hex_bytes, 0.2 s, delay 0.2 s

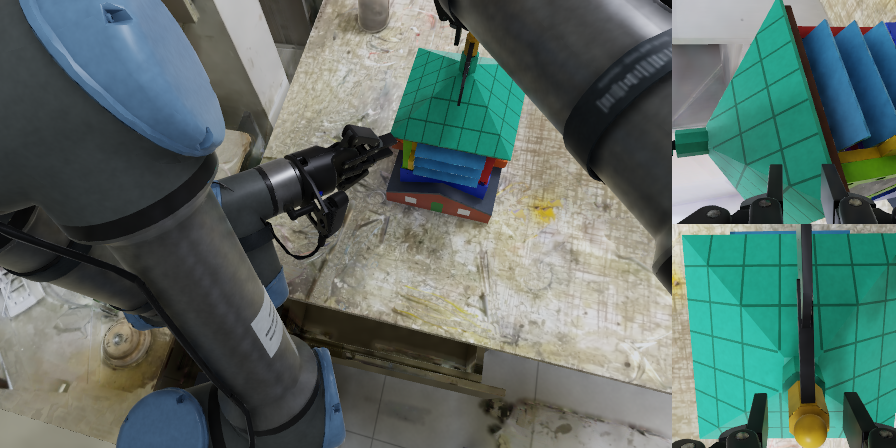R 139 505 509, 0 100 0, -95 0 31, 41. L 3 604 397, 81 32 49, -27 95 -17, 22. Camera 885, -12 91 40, 99 13 0

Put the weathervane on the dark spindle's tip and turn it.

7FB7FE70B8008008008AE800800800800800800C0F
